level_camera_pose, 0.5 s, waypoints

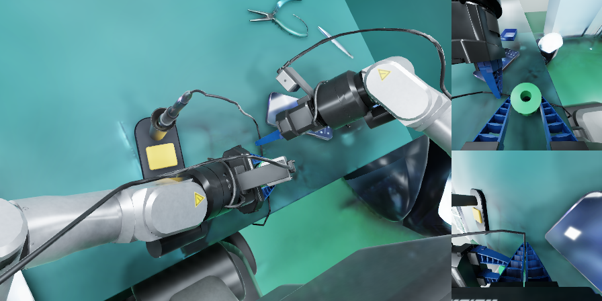R 298 710 176, -52 82 -24, 74 57 35, 3. L 299 690 107, 82 50 29, 33 0 -94, 48. Camera 726, 29 94 20, 96 -29 0
R575678294448582476574557535003 L575673277582550529533500406048

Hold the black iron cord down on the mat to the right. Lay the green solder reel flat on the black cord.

R575678294448582476574557535000 L575675276582550528533500406005
